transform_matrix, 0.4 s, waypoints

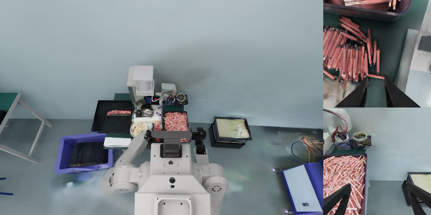R 449 -247 164, 94 -1 -35, -2 -100 -2, 89. L 393 111 40, 10 -24 -96, -98 -18 -6, 27. Camera -141 37 1480, 52 1 -85, 1 -100 0
right matrix: 0.348 -0.019 0.937 0.449 -0.022 -1.000 -0.012 -0.247 0.937 -0.017 -0.348 0.164; gripper: 0.089
left matrix: 0.160 -0.982 0.103 0.393 -0.953 -0.180 -0.242 0.111 0.256 -0.060 -0.965 0.040; gripper: 0.027

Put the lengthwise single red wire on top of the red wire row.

left matrix: 0.133 -0.987 0.090 0.392 -0.956 -0.152 -0.249 0.105 0.260 -0.053 -0.964 0.032; gripper: 0.013
